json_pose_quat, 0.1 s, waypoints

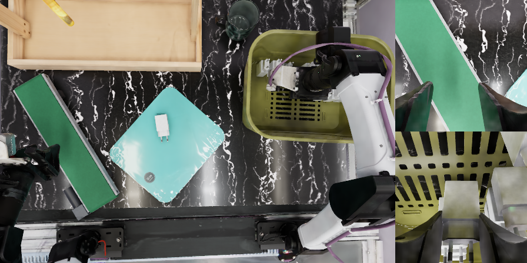R 445 -367 74, 3 -9 -100, 100 -6 4, 36. L 290 354 169, 81 0 -59, 0 -100 0, 51. Camera 313 0 741, 1 -4 -100, -2 -100 4
{"right": {"position": [0.445, -0.367, 0.074], "rotation": [0.046, 0.729, 0.682, -0.019], "gripper": 0.036}, "left": {"position": [0.290, 0.354, 0.169], "rotation": [0.000, -0.891, -0.001, -0.453], "gripper": 0.051}}

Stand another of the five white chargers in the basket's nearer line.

{"right": {"position": [0.435, -0.371, 0.072], "rotation": [0.028, 0.732, 0.680, -0.028], "gripper": 0.025}, "left": {"position": [0.291, 0.354, 0.169], "rotation": [0.000, -0.891, 0.001, -0.455]}}
